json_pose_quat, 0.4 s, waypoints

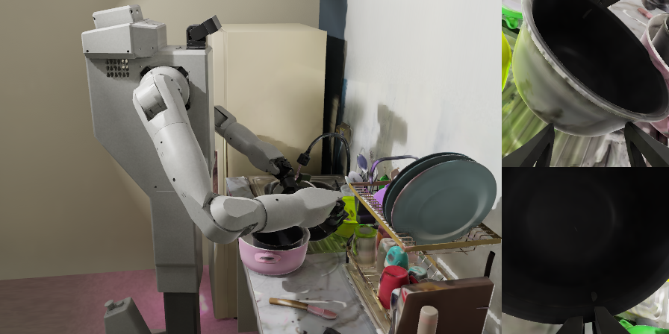R 558 -65 101, 10 68 -72, 74 43 51, 6. L 466 84 99, 34 -81 -47, -83 -50 26, 59. Base. Head 0 62. Camera 303 -1659 906, -2 94 -34, 100 2 0
{"right": {"position": [0.558, -0.065, 0.101], "rotation": [0.107, -0.395, -0.840, -0.356], "gripper": 0.006}, "left": {"position": [0.466, 0.084, 0.099], "rotation": [0.344, 0.778, -0.364, 0.381], "gripper": 0.059}, "base": [0.000, 0.000, 0.000], "head": [0.000, 1.089]}

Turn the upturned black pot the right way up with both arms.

{"right": {"position": [0.558, -0.064, 0.058], "rotation": [0.120, -0.401, -0.847, -0.328]}, "left": {"position": [0.462, 0.084, 0.060], "rotation": [0.347, 0.795, -0.350, 0.354]}}
